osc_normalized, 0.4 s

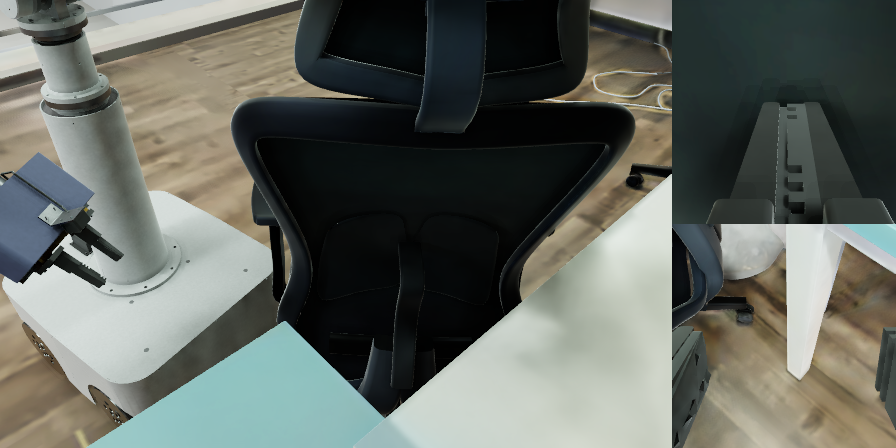R 374 -299 875, 63 34 -70, 48 -88 1, 41. L 722 222 795, 60 -55 -58, -68 -73 -1, 0. Camera 906 -510 1353, -46 62 -64, 80 60 0

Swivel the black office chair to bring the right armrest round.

[0.000, 0.000, 0.000, 0.000, 0.000, 0.000, 0.00, -0.045, -0.126, 0.001, -0.005, 0.005, -0.079, 1.00]
